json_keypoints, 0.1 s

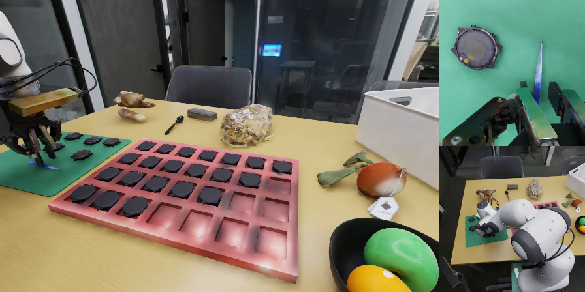R 387 316 32, 0 0 -100, -99 -15 0, 26. Camera 156 -345 330, 78 41 -47, 46 -89 -2
{"arm": {"points": [387.3, 316.5, 152.5, 409.6, 319.3, 32.4, 364.2, 312.5, 32.6]}}

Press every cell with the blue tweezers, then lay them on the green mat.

{"arm": {"points": [382.9, 315.0, 146.8, 405.4, 318.1, 26.7, 359.6, 311.7, 26.8]}}
